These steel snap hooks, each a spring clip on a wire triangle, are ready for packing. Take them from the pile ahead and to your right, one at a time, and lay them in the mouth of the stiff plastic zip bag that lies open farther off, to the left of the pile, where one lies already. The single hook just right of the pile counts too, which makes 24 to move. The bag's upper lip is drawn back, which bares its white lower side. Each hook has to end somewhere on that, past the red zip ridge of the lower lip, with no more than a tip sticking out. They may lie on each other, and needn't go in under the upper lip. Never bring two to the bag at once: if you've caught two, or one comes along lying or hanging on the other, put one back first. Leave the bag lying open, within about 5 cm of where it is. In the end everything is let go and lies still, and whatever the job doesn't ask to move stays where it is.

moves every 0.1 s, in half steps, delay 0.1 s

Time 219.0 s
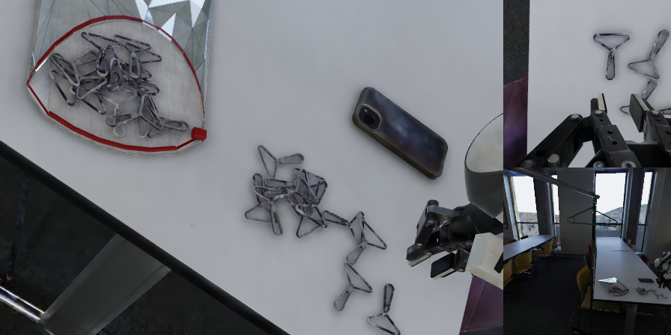C550 R640658330502600499404502529031e591529243

hold
hold
hold
hold
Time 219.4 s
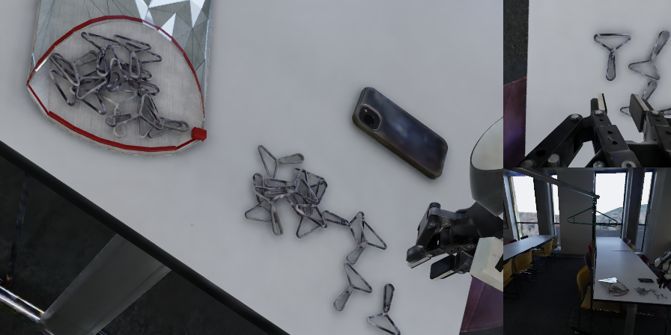C550 R641659330500600500404500528031e592530243

R496500501
R496500501
R496500501
R496510501
R497518499
R497532499
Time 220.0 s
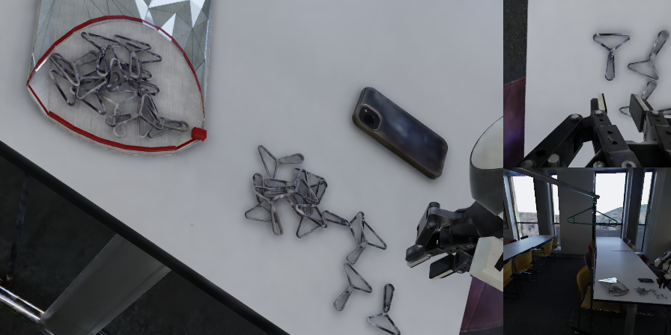C550 R640659330500600500404500528031e592530244

R500542500
R501548502
R505548507
R505540509
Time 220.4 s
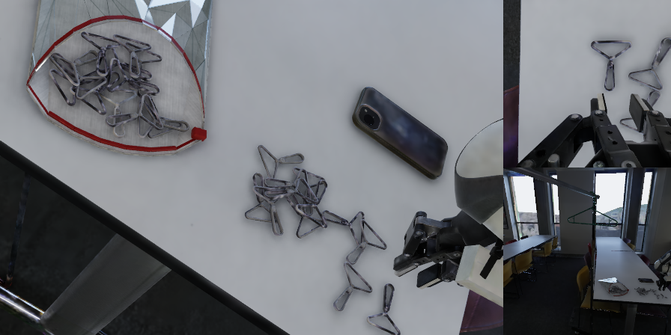C550 R639664329499600498404499528031e592532245

R506534511
R506526511
R506522511
R505516509
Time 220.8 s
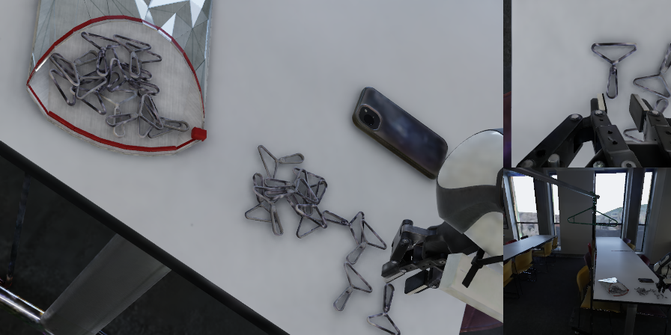C550 R639670329499600498404499528031e593535247

R505514509
R505516509
R505514509
R505512509
